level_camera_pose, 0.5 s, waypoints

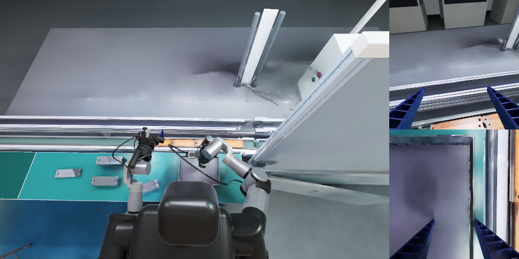R 9 1196 337, -34 94 1, 1 -1 100, 64. L -267 1010 482, 15 30 94, 99 2 -16, 103. Camera 1222, -2 90 43, 100 2 0
R502799334466594501501499600064 L433753370515530594599502484103

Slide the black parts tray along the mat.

R502799331466594500501500600064
